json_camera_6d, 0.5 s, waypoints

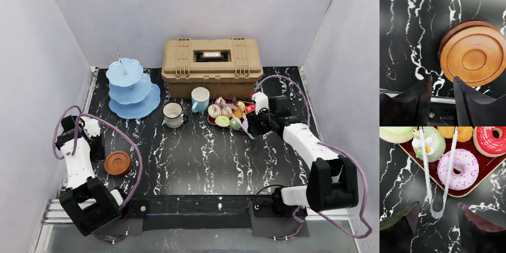R 275 1 984, -31 -9 95, 87 -43 24, 50. L -358 124 926, -2 20 98, 99 -15 5, 28. Camera 947, -3 -51 -86
{"right": {"position": [0.275, 0.001, 0.984], "rotation": [-0.385, -0.898, -0.215, 0.869, -0.431, 0.242], "gripper": 0.050}, "left": {"position": [-0.358, 0.124, 0.926], "rotation": [-0.153, -0.969, 0.192, 0.988, -0.146, 0.050], "gripper": 0.028}}

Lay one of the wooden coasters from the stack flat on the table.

{"right": {"position": [0.271, 0.023, 1.016], "rotation": [-0.382, -0.899, -0.215, 0.873, -0.427, 0.237], "gripper": 0.049}, "left": {"position": [-0.355, 0.147, 0.954], "rotation": [-0.153, -0.970, 0.188, 0.988, -0.147, 0.050], "gripper": 0.028}}
